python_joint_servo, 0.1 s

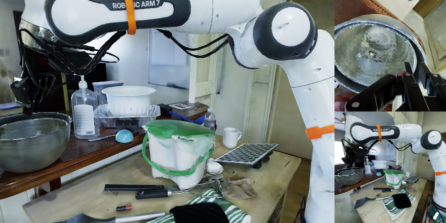R joints 16 26 29 -72 -20 115 7, 625 451 366, 33 15 -93, -60 80 -8, 19. Camera 7 617 518, 64 -72 -27, -74 -67 2
arm.servo_j([0.281, 0.447, 0.504, -1.257, -0.351, 2.016, 0.129])
arm.gripper.move(0.019)

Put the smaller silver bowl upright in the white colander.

arm.servo_j([0.345, 0.602, 0.497, -1.062, -0.396, 1.974, 0.070])
